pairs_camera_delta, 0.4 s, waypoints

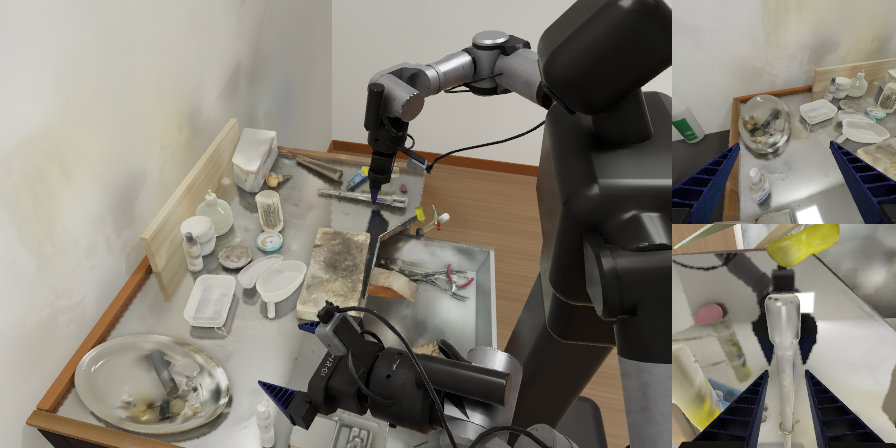R 103 -71 1201, -1 74 68, -23 66 -72, 41. L -73 186 672, -86 -11 50, 47 -59 66, 103. Camera 777, 1 -74 -68

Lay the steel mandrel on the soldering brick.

R: position x=+0 y=+3 z=+2 rotation rx=+0.1 ry=+0.0 rz=-0.1 grip=-41
